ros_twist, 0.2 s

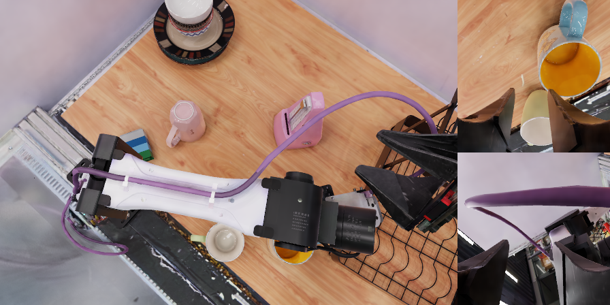R 303 -72 438, 14 95 -29, -47 -19 -86, 46. L 230 -75 170, 30 -20 -93, -61 -80 -2, 36. Camera 132 2 763, 19 17 -97, 65 -76 0

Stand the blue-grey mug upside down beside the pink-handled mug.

right_twist: {linear: {x: 0.010, y: -0.006, z: -0.027}, angular: {x: -0.07, y: 0.14, z: 0.03}}
right_gripper: {position: 0.047}
left_twist: {linear: {x: -0.001, y: -0.005, z: -0.036}, angular: {x: 0.01, y: 0.00, z: -0.02}}
left_gripper: {position: 0.036}
